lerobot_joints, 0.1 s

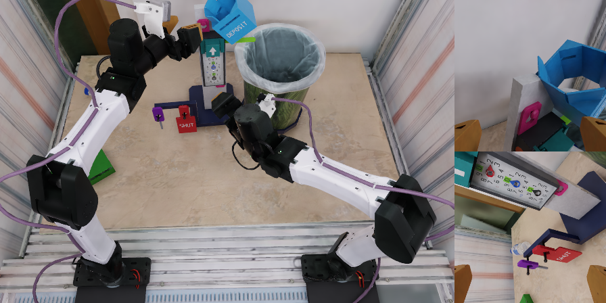R joints 48 83 60 -1 22 74, 349 -16 265, 85 37 -37, -13 -52 -84, 86. L joints -17 99 91 6 21 -13, 497 86 414, 78 -62 -3, -60 -77 20, 70. Camera -168 -5 967, 49 0 -87, -2 -100 -1
{"right_j1.pos": 47.7, "right_j2.pos": 83.0, "right_j3.pos": 60.5, "right_j4.pos": -0.6, "right_j5.pos": 22.5, "right_j6.pos": 73.6, "right_grip.pos": 92, "left_j1.pos": -17.0, "left_j2.pos": 98.5, "left_j3.pos": 90.7, "left_j4.pos": 6.4, "left_j5.pos": 21.3, "left_j6.pos": -12.9, "left_grip.pos": 75}

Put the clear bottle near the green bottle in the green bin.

{"right_j1.pos": 47.7, "right_j2.pos": 83.0, "right_j3.pos": 60.5, "right_j4.pos": -0.6, "right_j5.pos": 22.5, "right_j6.pos": 73.6, "right_grip.pos": 92, "left_j1.pos": -12.1, "left_j2.pos": 95.5, "left_j3.pos": 91.0, "left_j4.pos": -13.4, "left_j5.pos": 24.4, "left_j6.pos": 10.7, "left_grip.pos": 80}
